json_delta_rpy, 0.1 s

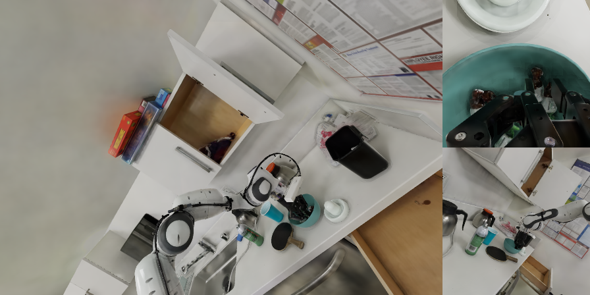R 602 -52 39, -16 -6 -98, -98 13 16, 26. Camera 106 -659 637, 66 74 -9, 38 -43 -82

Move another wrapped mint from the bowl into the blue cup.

{"arm": {"position": {"x": 0.3, "y": 0.0, "z": -3.4}}}
